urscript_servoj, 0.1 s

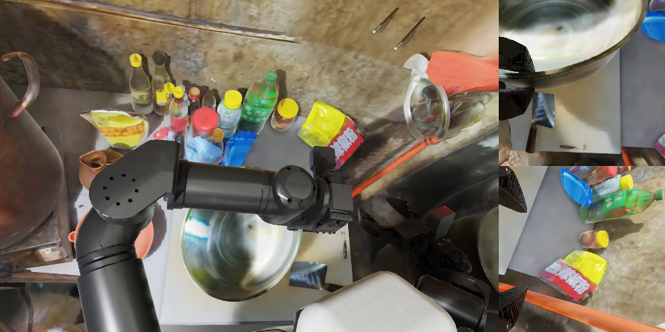R joints 20 -7 -28 -154 17 70 60, 374 -328 240, 78 23 -58, 28 -96 -1, 92. L joints -95 17 -93 -113 179 1 82, 302 -90 282, 0 -9 -100, -14 -99 9, 17. Camera 165 193 1046, 36 -20 -91, -8 -98 19
servoj([0.3432, -0.1154, -0.4876, -2.6938, 0.2958, 1.2288, 1.0400]) # right
rq_move(0) # right
servoj([-1.6622, 0.2996, -1.6250, -1.9649, 3.1269, 0.0207, 1.4313]) # left
rq_move(208) # left

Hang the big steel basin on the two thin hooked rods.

servoj([-1.6269, 0.2958, -1.5132, -1.9857, 3.1296, -0.2397, 1.4402]) # left
rq_move(255) # left
